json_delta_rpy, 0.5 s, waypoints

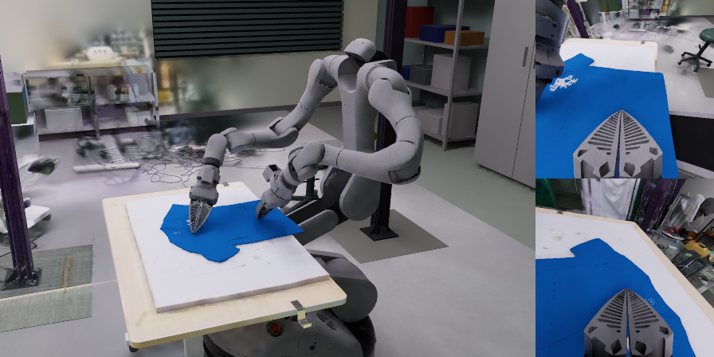R 625 40 34, 42 60 -68, 90 -34 26, 0. L 380 3 34, 23 -61 -76, -96 -27 -7, 0. Camera 961 1686 828, -32 -88 -34, -94 34 0

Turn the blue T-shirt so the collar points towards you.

{"right": {"position": {"x": 0.0, "y": 0.4, "z": -0.5}, "rotation": {"roll": -0.2, "pitch": 0.3, "yaw": -0.4}}, "left": {"position": {"x": 0.8, "y": -1.0, "z": 0.6}, "rotation": {"roll": 0.1, "pitch": 0.1, "yaw": 0.0}}}
